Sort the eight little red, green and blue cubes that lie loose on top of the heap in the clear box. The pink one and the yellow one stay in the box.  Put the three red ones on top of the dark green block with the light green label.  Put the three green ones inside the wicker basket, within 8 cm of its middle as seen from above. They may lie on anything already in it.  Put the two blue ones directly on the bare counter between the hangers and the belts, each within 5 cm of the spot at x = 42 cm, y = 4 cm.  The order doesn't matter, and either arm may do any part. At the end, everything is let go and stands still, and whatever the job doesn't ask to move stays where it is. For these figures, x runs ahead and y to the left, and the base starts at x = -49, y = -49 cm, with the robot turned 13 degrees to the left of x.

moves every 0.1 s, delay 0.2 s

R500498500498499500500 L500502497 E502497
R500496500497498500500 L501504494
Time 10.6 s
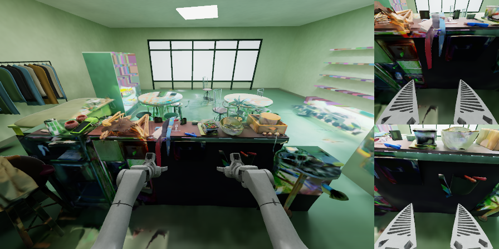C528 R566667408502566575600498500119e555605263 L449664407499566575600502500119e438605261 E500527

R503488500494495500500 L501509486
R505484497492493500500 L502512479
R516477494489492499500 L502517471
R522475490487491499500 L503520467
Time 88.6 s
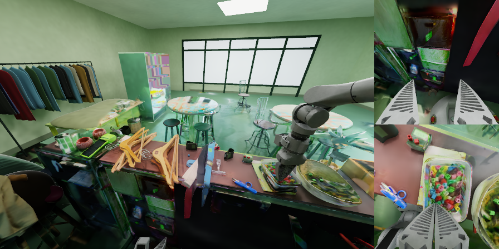C528 R612636359500600500600500503000e623516293 L456710331499566575600502499119e440598204 E500527

R499496501
R499496501
R500500500
R500500500
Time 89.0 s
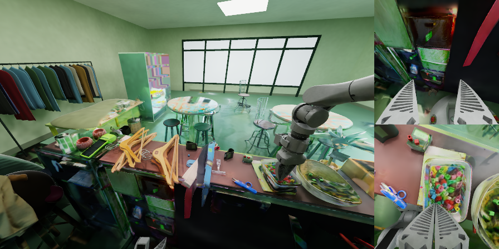C528 R612635360501600500600499503000e623515293 L456711331499566575600502499119e440598204 E500527

hold
hold
hold
hold
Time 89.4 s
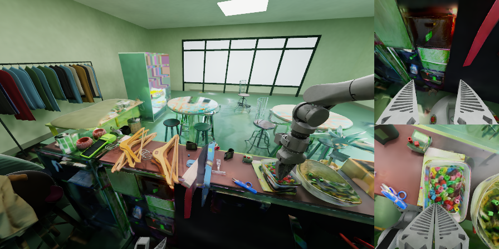C528 R613635360501600500600499503000e623514293 L456711331499566575600502499119e440598204 E500527

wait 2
R499497500
R499493500
R499486502
R500482502
R501484502501496499500
R502487501501492499500
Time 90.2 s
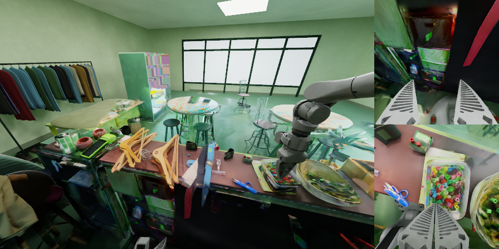C528 R612631359500600499600500503000e623513293 L456711331499566575600502499119e440598204 E500527

R499493500500484500524
R499497500500478501524e499494499
R497501496499474501518e500492497
R496498500501471501500
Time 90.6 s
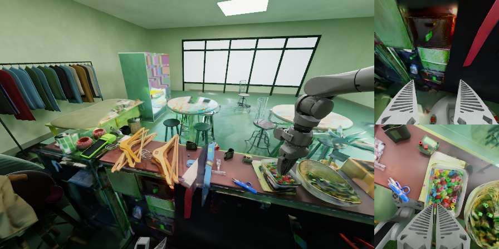C528 R613628359501600499597499524020e623511292 L456711331499566575600502499119e440598204 E500527

R495498501501472501500
R495498501500475501500
R496497503500482501500
R496497503501487501500
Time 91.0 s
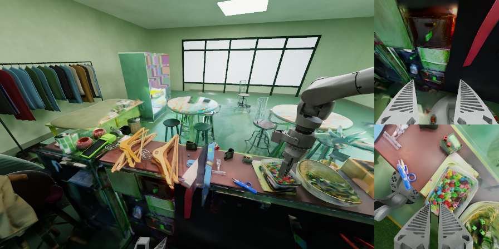C528 R613628358501600499581500559022e624509290 L456711331499566575600502499119e440598204 E500527

R498498503501494500500e504504496
R498499503e503506498
R501502499
R501502498
